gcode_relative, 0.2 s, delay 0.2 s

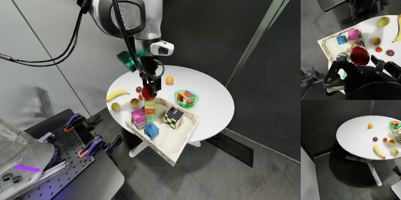R 482 -192 202, 0 0 -100, 36 93 0, 88. Camera 204 -440 468, 57 50 -65, 64 -76 -2

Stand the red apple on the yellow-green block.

G91 G1 X-0.1 Y-0.3 Z26.9 A0.0 B0.2 C0.0 S87.8
